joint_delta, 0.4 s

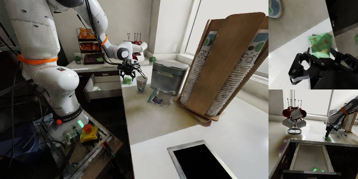R joints 17 10 -17 -133 5 144 -26, 521 -4 9, 0 0 -100, -38 93 0, 89. Camera -71 -508 412, 68 49 -55, 59 -81 1

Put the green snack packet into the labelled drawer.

R500500500501500500502497
